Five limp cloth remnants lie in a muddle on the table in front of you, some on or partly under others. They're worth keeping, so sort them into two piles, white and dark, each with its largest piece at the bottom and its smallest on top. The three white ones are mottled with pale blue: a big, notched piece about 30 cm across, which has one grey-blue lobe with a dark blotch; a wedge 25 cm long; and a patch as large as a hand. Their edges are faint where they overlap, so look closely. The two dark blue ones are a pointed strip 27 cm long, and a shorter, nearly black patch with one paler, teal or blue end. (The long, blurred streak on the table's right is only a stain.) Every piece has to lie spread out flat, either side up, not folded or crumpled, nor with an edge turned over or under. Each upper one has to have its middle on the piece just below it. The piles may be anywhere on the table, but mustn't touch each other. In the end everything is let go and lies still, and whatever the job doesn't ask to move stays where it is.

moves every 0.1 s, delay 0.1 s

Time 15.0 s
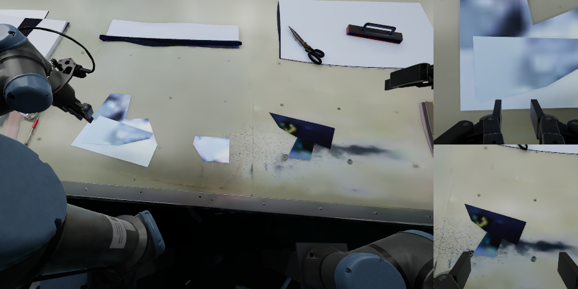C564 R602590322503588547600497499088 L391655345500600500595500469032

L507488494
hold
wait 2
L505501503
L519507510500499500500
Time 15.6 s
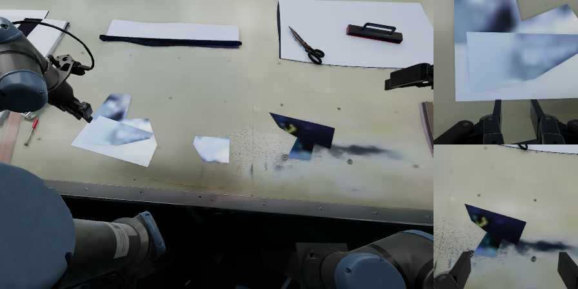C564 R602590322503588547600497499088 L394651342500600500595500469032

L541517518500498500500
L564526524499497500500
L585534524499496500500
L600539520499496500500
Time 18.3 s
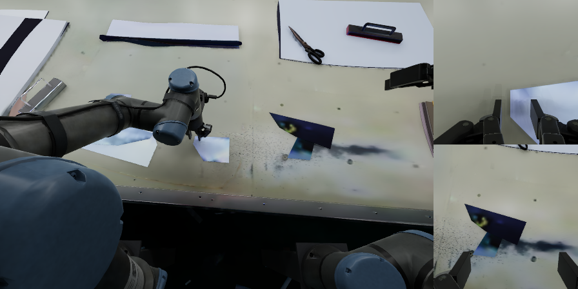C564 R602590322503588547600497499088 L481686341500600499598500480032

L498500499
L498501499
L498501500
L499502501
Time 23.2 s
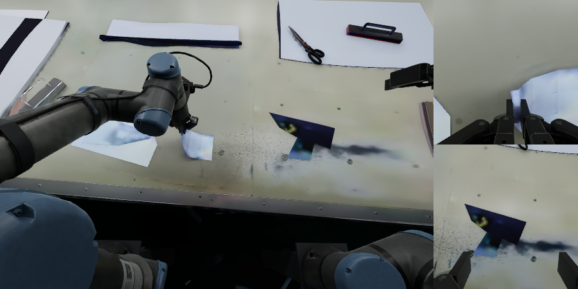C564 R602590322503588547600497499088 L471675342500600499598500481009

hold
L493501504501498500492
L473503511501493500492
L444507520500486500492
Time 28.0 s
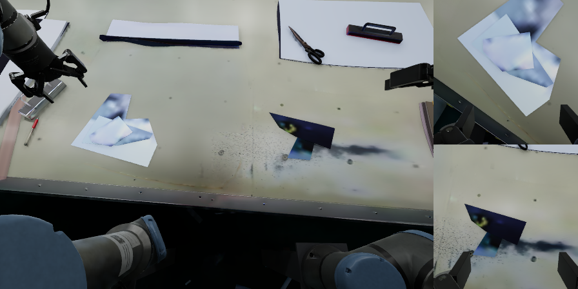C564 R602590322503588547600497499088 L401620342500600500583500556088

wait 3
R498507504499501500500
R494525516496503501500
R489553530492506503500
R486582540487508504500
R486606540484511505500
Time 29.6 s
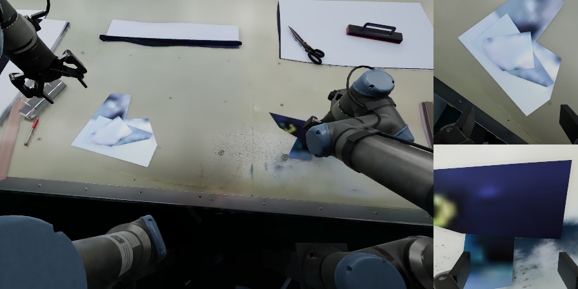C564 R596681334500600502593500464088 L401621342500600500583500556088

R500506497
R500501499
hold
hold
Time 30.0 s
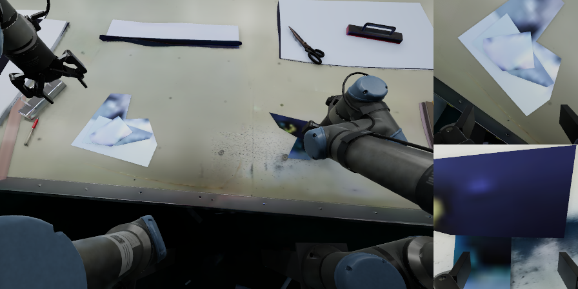C564 R597685332500600500593500463088 L401621342500600500583500556088

R499501499500500500460
R499501499501500500460
R498501498501500500460
R498500498501500501462
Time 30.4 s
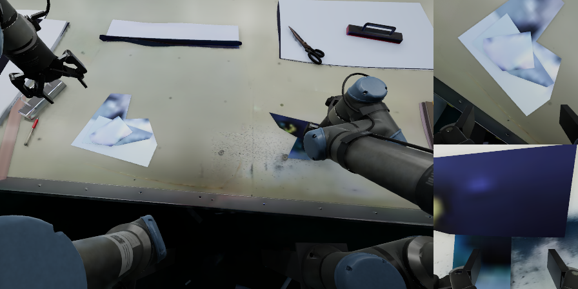C564 R596685332500600500593500463062 L401621342500600500583500556088

R498499499500500501478
R499500499500501500485
R499500499
R498500498
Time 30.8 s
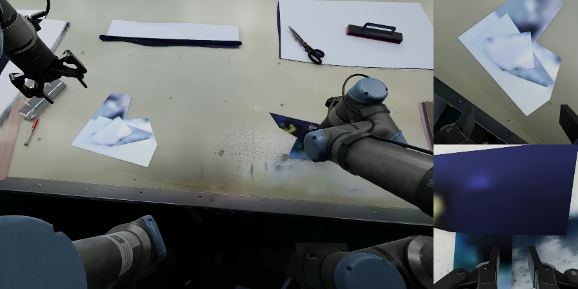C564 R596685331500600500593500462032 L401621342500600500583500556088

R498500498
R498500498
R498500498
R498500498
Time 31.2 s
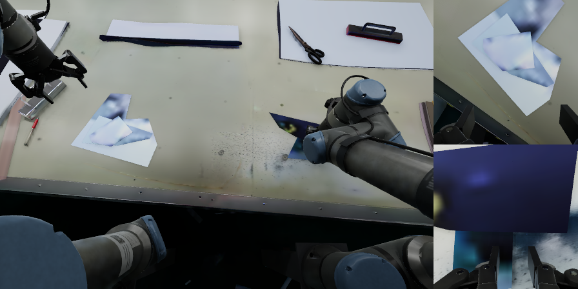C564 R595685331500600500592500462032 L401621342500600500583500556088

R498500498
hold
R498499499
R498500499
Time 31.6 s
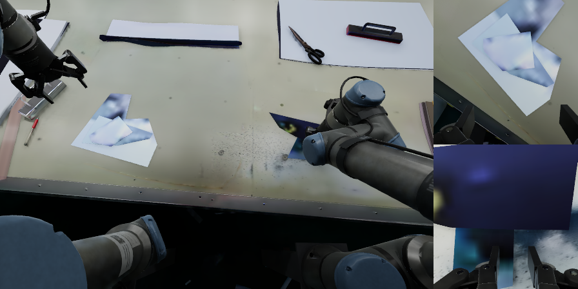C564 R595686330500600500592500462032 L401621342500600500583500556088

R498500498
R498500498
hold
R499501500
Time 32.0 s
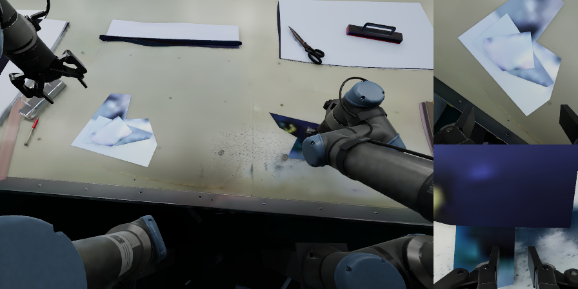C564 R594686329500600500592500462032 L401621342500600500583500556088

hold
R500503500
R500503500
R500503500
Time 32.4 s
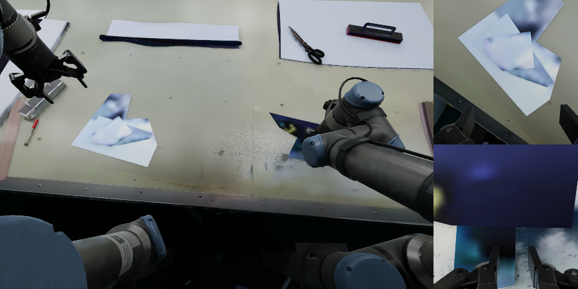C564 R594686329500600500592500462032 L401621342500600500583500556088

R500503500
R500503500
R500503499
R500502500
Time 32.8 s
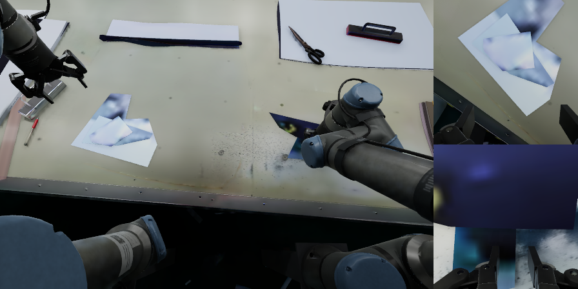C564 R594687330500600500592500462032 L401621342500600500583500556088

R500502500
R500502500
R500502500
R500502500
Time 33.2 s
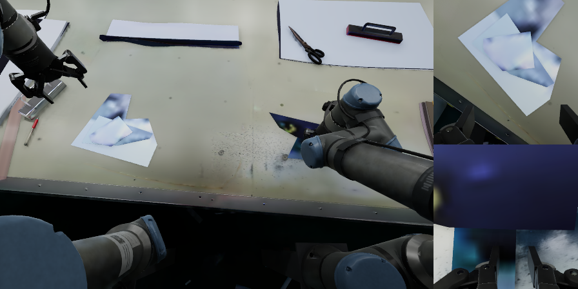C564 R594688329500600500592500462032 L401621342500600500583500556088

R500502500
R500502500
R500502500
R500502499
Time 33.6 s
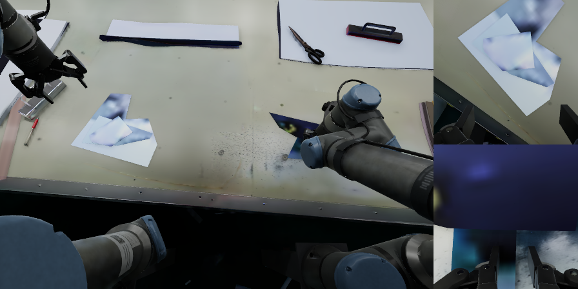C564 R594689330500600500592500462032 L401621342500600500583500556088

R500502499
R500502500
R500502500
R500502500
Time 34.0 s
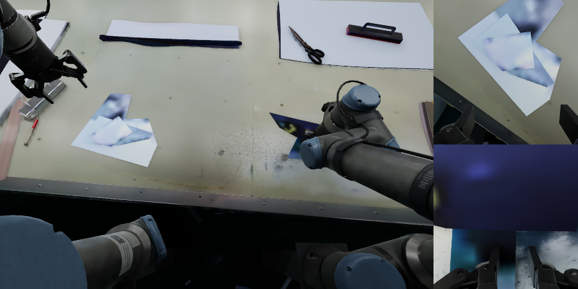C564 R594689329500600500592500462032 L401621342500600500583500556088

R500502500
R500502500
R500500500
hold
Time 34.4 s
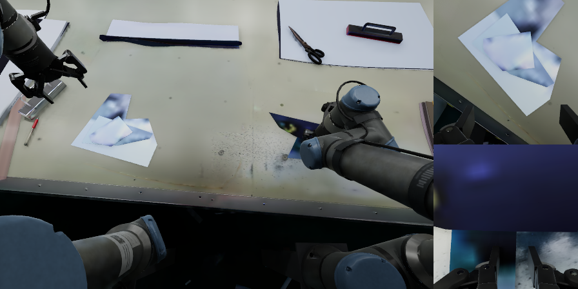C564 R594690330500600501592500462032 L401621342500600500583500556088

R500499500
R500498500
R500497500
R500498501
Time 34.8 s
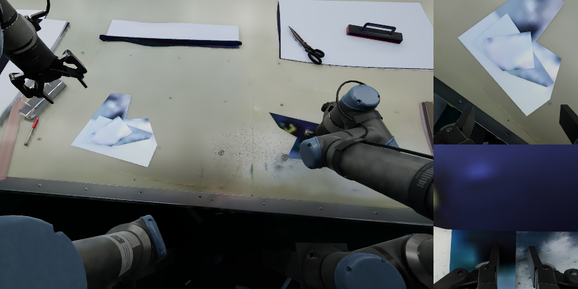C564 R594689330500600500592500462032 L401621342500600500583500556088

R500498501501500500468
R500499501501500500468
R500499500500500500469
R500500500500500500486
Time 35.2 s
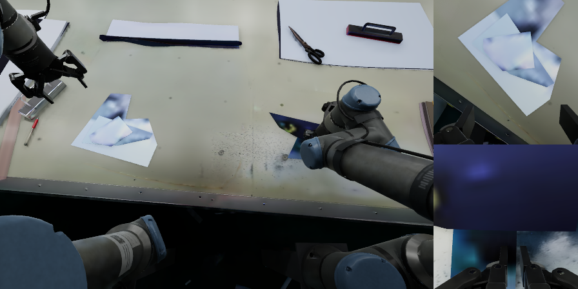C564 R594689330500600501592500462012 L401621342500600500583500556088

R500500500500500500492
R500500500500500500492
R500500500500500500492
hold
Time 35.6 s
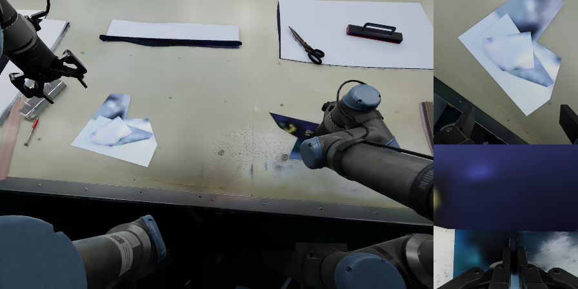C564 R594689330500600500592500462009 L401621342500600500583500556088

hold
hold
hold
R501497499500492500492
R502493499500483500492
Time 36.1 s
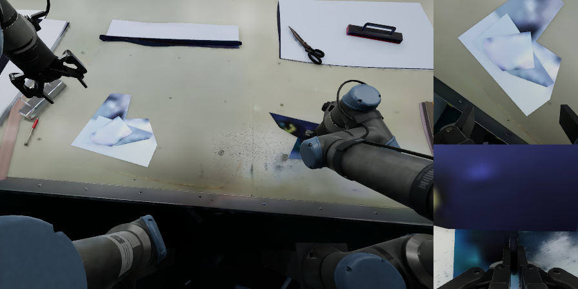C564 R594689330500600501593500462009 L401621342500600500583500556088

R504490498500477500492
R505489499500477500492
R505489498500478500492
R505489499500477500492
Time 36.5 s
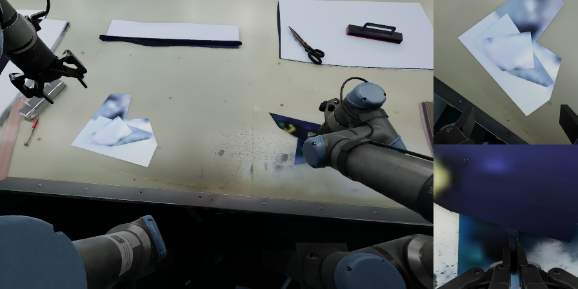C564 R596686329500600500599500488009 L401621342500600500583500556088

R505489498500477500492
R506489499500477500492
R503493499500486500492
R501496501500494501492
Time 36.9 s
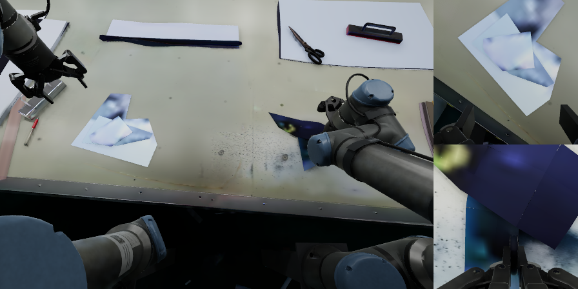C564 R597682328500600500599500516009 L401621342500600500583500556088

hold
hold
hold
hold
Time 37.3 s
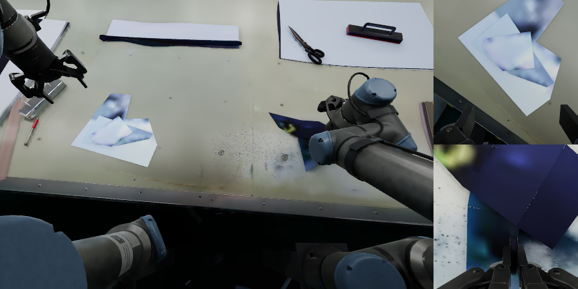C564 R597682328499600500598501519009 L401621342500600500583500556088

R500500500500499500492
R500500499500494500492
R500500498500487499492
R500500497500480499492
R500499496500475500492
R499499496500472500492
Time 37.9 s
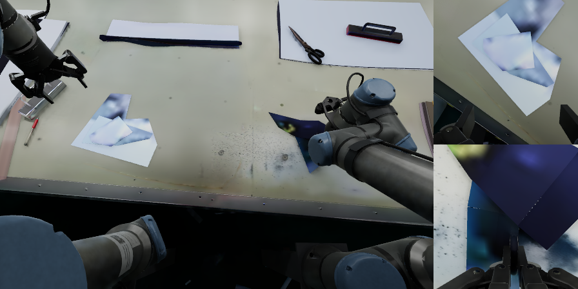C564 R598682328500600500594500535009 L401621342500600500583500556088

R499499496500470500492
R499500496500469500492
R500499496500470500492
R499499496500472500492
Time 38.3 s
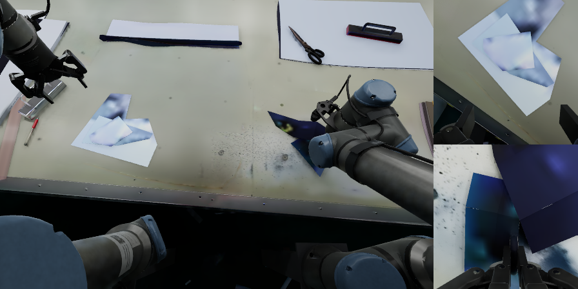C564 R597681326500600500574500567009 L401621342500600500583500556088

R499499496500476500492
R499500497500481500492
R500500498500488500492
R500500499500495500492
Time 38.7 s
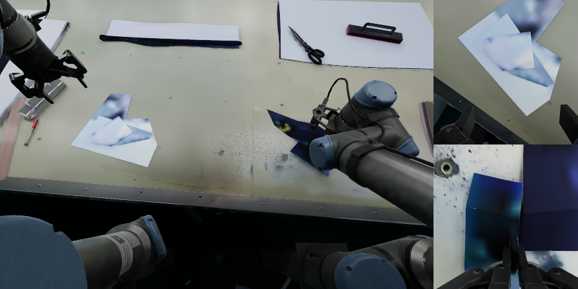C564 R597681325500600500552500585009 L401621342500600500583500556088

hold
hold
hold
hold
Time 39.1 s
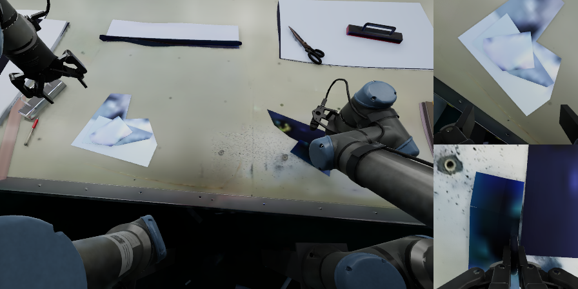C564 R597681325500600500550500587009 L401621342500600500583500556088

R500501516
R500506553500499500492
R503514586
R504517581
R504512543
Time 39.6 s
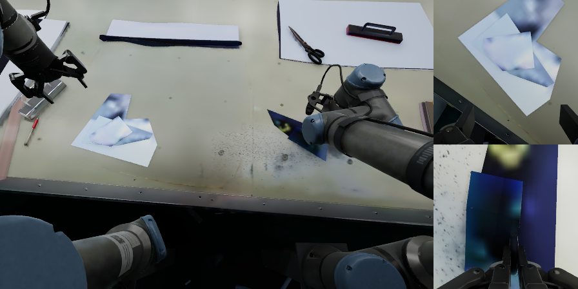C564 R598684345500600500549500587009 L401621342500600500583500556088

R501504512
hold
hold
hold
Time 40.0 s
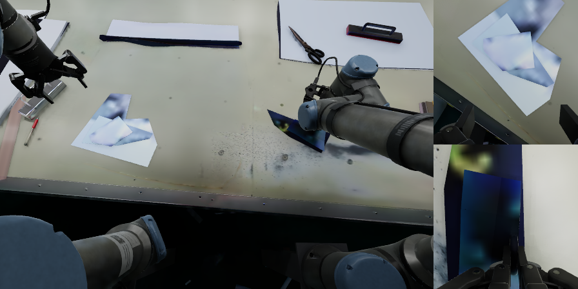C564 R598686352500600500549500587009 L401621342500600500583500556088

R500500500500499500515
R500501500500499500515
R500501500500499500515
R500500500500500500505
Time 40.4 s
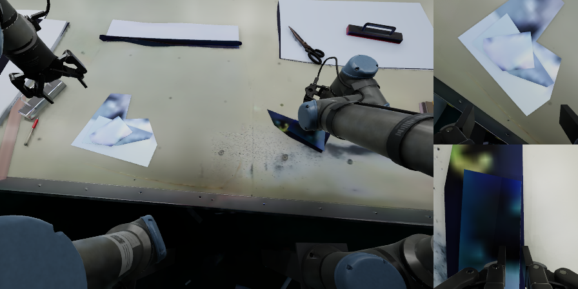C564 R598686352500600500548500588021 L401621342500600500583500556088

hold
hold
hold
hold
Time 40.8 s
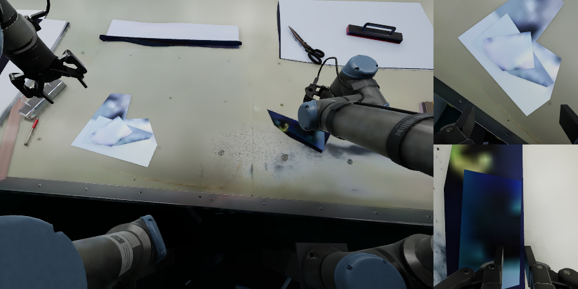C564 R598686352500600500548500588024 L401621342500600500583500556088

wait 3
R500488500
R500475500
R501458498500500500540
R501450494500500500540
R501445491500500500540
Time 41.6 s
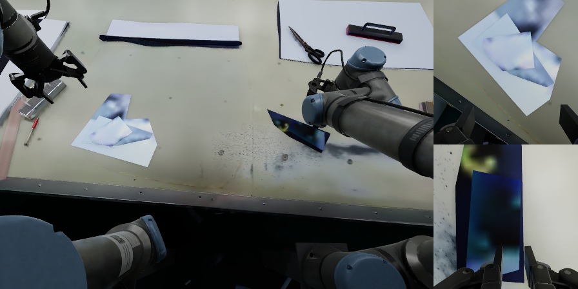C564 R598676351500600499548500588031 L401621342500600500583500556088

R501445491501500500540
R501445491501500500537
R501445491501500500524
R500445491500500500510
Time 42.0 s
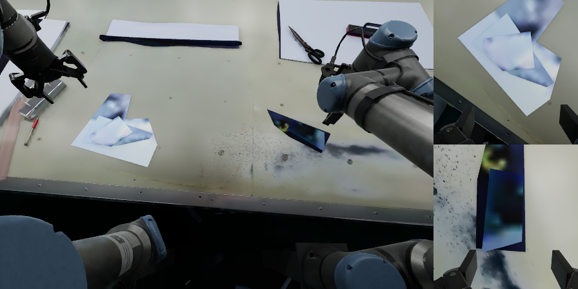C564 R599657347500600500548500588082 L401621342500600500583500556088

R500445491
R500445491
R501446491
R500446491
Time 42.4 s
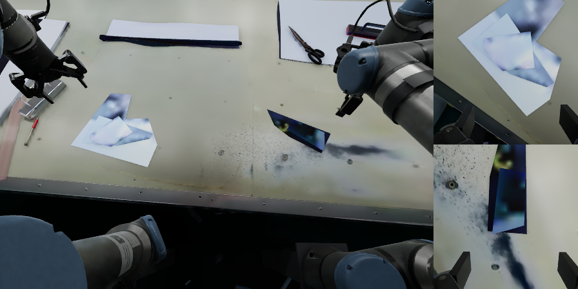C564 R600637343500600500548500588088 L401621342500600500583500556088

R500446491
R500464495
R500484498
hold
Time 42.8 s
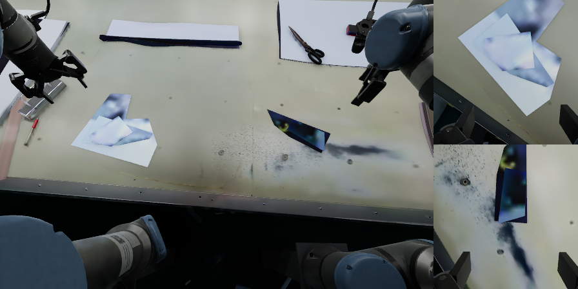C564 R600621341500600500548500588088 L401621342500600500583500556088

hold
hold
hold
hold
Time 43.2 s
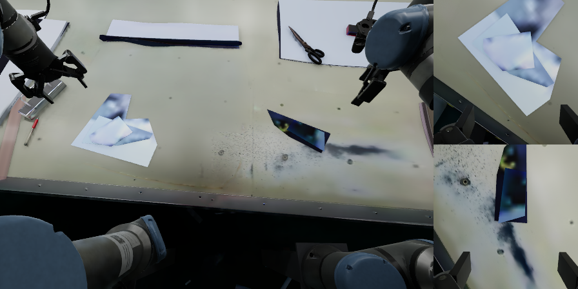C564 R600621341500600500548500588088 L401621342500600500583500556088

hold
hold
hold
hold
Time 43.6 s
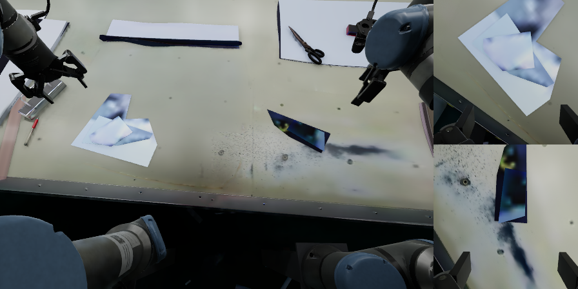C564 R600621341500600500548500588088 L401621342500600500583500556088

hold
hold
hold
hold
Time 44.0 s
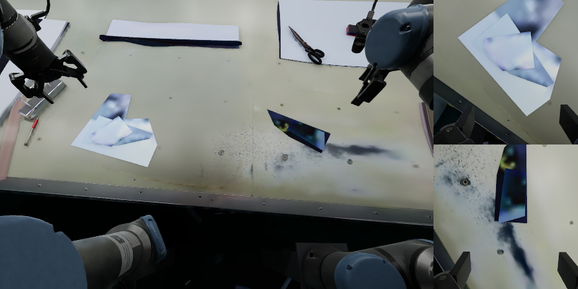C564 R600621341500600500548500588088 L401621342500600500583500556088

done
